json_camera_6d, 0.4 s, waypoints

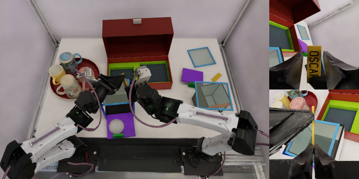R -33 -9 830, -52 -56 64, 85 -25 47, 4. L -66 -54 832, 44 -80 40, 44 -20 -88, 40. Camera 981, -1 -49 -87
{"right": {"position": [-0.033, -0.009, 0.830], "rotation": [0.101, -0.786, -0.610, 0.848, -0.253, 0.466], "gripper": 0.004}, "left": {"position": [-0.066, -0.054, 0.832], "rotation": [-0.784, -0.560, -0.266, 0.438, -0.197, -0.877], "gripper": 0.040}}

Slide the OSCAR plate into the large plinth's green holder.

{"right": {"position": [-0.033, -0.008, 0.828], "rotation": [0.100, -0.787, -0.608, 0.843, -0.257, 0.472], "gripper": 0.000}, "left": {"position": [-0.088, -0.026, 0.824], "rotation": [-0.786, -0.556, -0.272, 0.447, -0.207, -0.870], "gripper": 0.040}}
